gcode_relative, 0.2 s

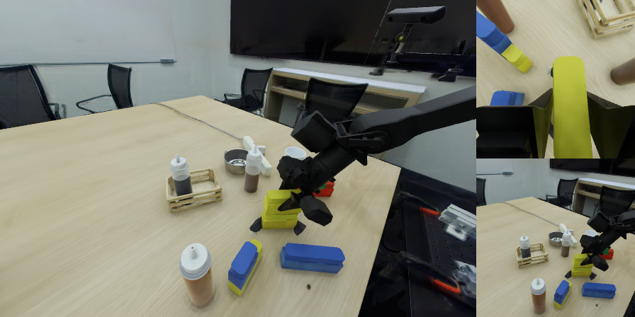R 412 326 93, 29 46 -84, 85 -52 1, 27. Camera 256 591 421, 65 -50 -57, -59 -81 4

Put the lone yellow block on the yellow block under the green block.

G91 G1 X-0.3 Y-0.4 Z-5.3 A0.0 B0.0 C0.0 S0.0
